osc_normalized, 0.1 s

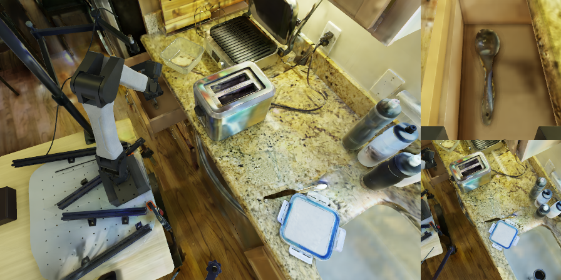R 253 322 -31, 6 68 -73, 100 -4 4, 29. Camera 156 -398 826, 22 40 -89, 88 -48 0

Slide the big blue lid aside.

[0.015, -0.172, 0.057, -0.034, -0.040, -0.050, 0.24]
